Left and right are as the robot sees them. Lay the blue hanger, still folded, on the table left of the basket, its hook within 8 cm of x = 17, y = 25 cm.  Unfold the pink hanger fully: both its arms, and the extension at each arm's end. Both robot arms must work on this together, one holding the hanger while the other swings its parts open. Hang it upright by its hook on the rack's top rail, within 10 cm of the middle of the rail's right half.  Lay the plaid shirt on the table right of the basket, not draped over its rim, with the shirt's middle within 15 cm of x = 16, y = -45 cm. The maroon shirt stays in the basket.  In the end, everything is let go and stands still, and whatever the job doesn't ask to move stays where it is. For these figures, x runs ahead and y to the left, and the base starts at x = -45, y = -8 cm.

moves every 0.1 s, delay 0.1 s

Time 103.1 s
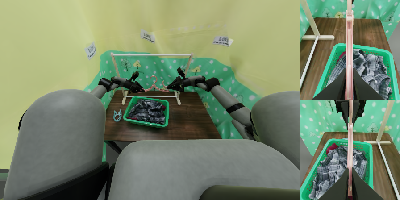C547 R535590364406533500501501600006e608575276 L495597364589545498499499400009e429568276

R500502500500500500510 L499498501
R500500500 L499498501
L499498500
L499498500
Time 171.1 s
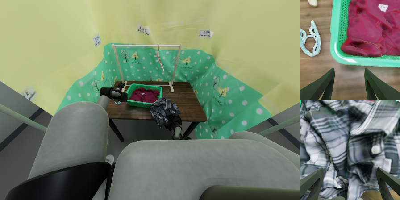C546 R536641341477532592586463535073e578603220 L446626376509579561599500486044e433589268

R498504500500500500487
R498505501500499500494
R498507501e492504499
R499508502e491504499
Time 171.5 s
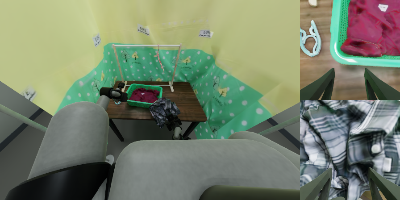C546 R536642342477531592586462534054e577604220 L446626376509579561599500486044e433589268

R500500500500500500500
R500500500
hold
R499502500
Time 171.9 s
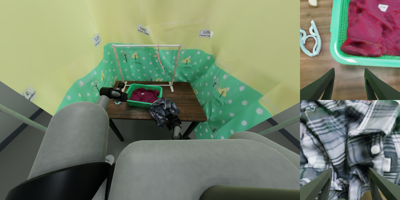C546 R535641343477531592586462534054e575604220 L446626376509579561599500486044e433589268

R499502499
R500502499
R500502499500500501460
R499502499500500501460
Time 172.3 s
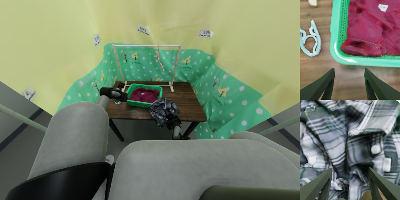C546 R536641343477531592586462534048e575604220 L446626376509579561599500486044e433589268

R499502500500500500460
R500502500500500500462
R501502500500500500462
R500501499500500500462
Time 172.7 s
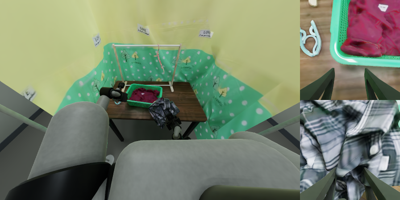C546 R535641343477531592586462534040e575604220 L446626376509579561599500486044e433589268

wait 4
R501499500499500501490
R503497500497501501490
R504495501497501501490
R504494501498502501490
R505494501497502501490
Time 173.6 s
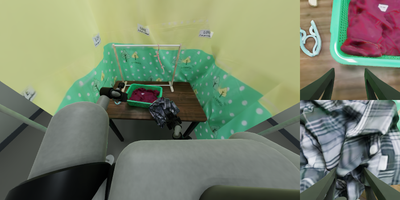C546 R536640343478533592587464534040e575604220 L446626376509579561599500486044e433589268

R505494501497501501490
R505493502498501501490
R505494501497502501490
R504495501497502501490
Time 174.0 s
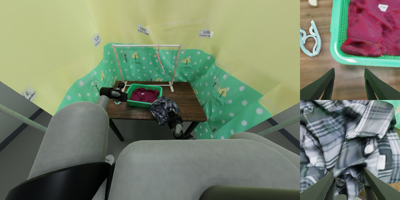C546 R538638343479537590588466534040e575604219 L446626376509579561599500486044e433589268

R504494502498501501490
R505494502497501501490
R505493502497502501490e508500504
R504492502498502502490e508499505
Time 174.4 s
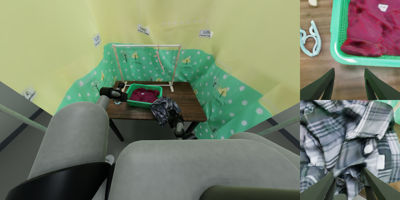C546 R539636342480541589589469534040e575604219 L446626376509579561599500486044e433589268

R505492503498501501490
R504491503
R505491504498501500490
R504492503497501501490
